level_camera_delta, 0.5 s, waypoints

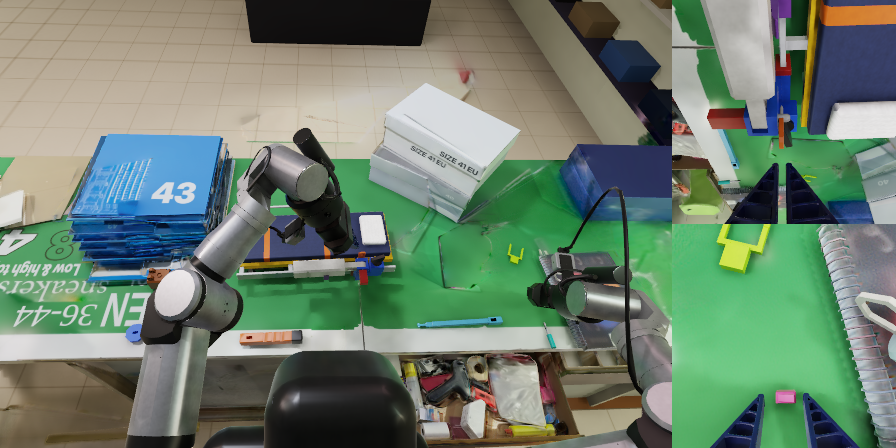R 559 900 442, 7 84 53, 99 0 -14, 29. L 72 728 477, 42 91 5, -8 -2 100, 7. Camera 922, 3 81 59, 100 -4 0

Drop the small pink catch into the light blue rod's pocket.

R501499501500501499471 L500500500500500500499
